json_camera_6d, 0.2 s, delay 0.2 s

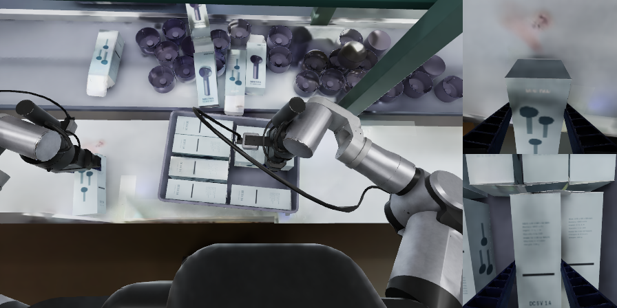R 105 2 823, -28 22 94, 10 -96 25, 61. L -434 47 806, -4 25 97, 99 -10 6, 68. Camera 884, 3 -25 -97
{"right": {"position": [0.105, 0.002, 0.823], "rotation": [-0.955, -0.162, -0.249, 0.098, -0.963, 0.251], "gripper": 0.061}, "left": {"position": [-0.434, 0.047, 0.806], "rotation": [-0.110, -0.963, 0.244, 0.993, -0.098, 0.062], "gripper": 0.068}}

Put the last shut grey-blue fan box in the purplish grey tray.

{"right": {"position": [0.103, -0.008, 0.825], "rotation": [-0.953, -0.167, -0.252, 0.103, -0.963, 0.250], "gripper": 0.058}, "left": {"position": [-0.432, 0.047, 0.806], "rotation": [-0.107, -0.964, 0.244, 0.994, -0.095, 0.059], "gripper": 0.064}}
